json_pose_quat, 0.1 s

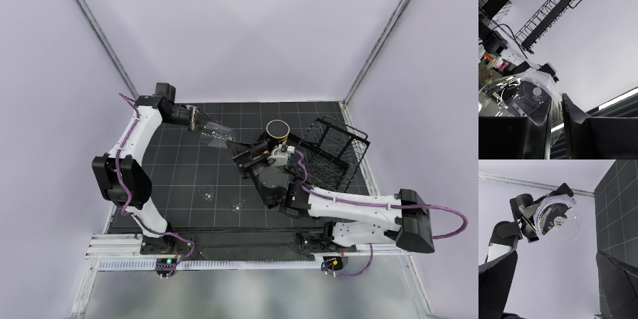R 231 37 319, 93 37 -4, 3 -20 -98, 88. L 336 100 322, 3 -95 -31, 66 -21 72, 8. Camera -111 15 856, 50 1 -87, -1 -100 -2
{"right": {"position": [0.231, 0.037, 0.319], "rotation": [0.531, -0.635, 0.345, -0.443], "gripper": 0.088}, "left": {"position": [0.336, 0.100, 0.322], "rotation": [0.554, 0.753, 0.296, -0.195], "gripper": 0.008}}

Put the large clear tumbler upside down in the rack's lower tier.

{"right": {"position": [0.233, 0.037, 0.317], "rotation": [0.532, -0.637, 0.343, -0.442], "gripper": 0.090}, "left": {"gripper": 0.000}}
